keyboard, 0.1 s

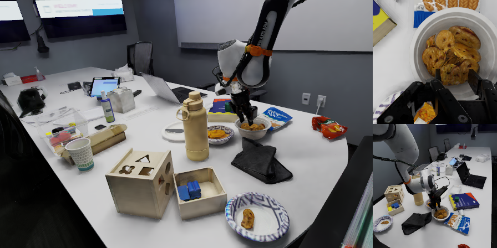R 220 407 830, 26 95 16, 54 -1 -84, 46. Camera 484, -4 43 90, 99 10 0

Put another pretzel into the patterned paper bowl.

> f7 w1 q1
